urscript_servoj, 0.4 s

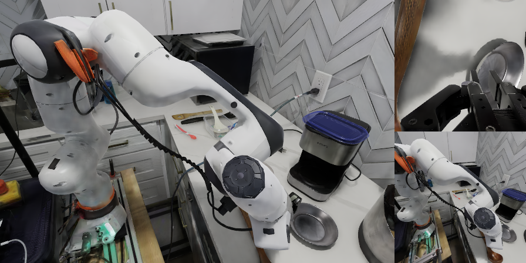R joints -29 5 -15 -130 57 148 -5, 474 -386 58, 57 2 -82, 82 8 57, 19. Camera 119 -564 582, 36 74 -57, 90 -44 -2
servoj([-0.5104, 0.0869, -0.2575, -2.2640, 0.9964, 2.5816, -0.0935])
rq_move(201)

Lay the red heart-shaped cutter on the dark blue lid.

servoj([-0.5157, 0.0725, -0.2710, -2.1829, 0.7181, 2.3327, -0.1141])
rq_move(202)
